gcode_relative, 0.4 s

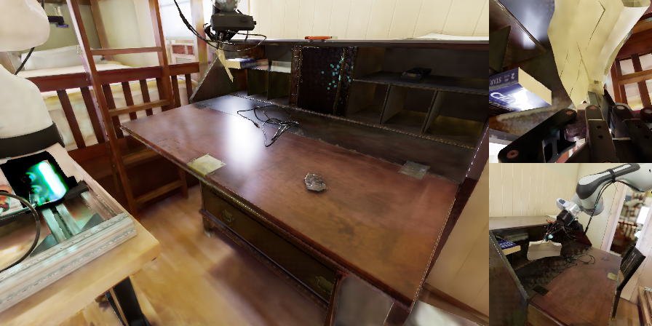R 659 110 233, 32 58 -75, -87 49 0, 9. Camera -38 -641 274, 65 59 -48, 66 -75 -2

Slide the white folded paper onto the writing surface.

G91 G1 X-18.9 Y1.1 Z-45.9 A0.1 B0.2 C10.1 S0.0
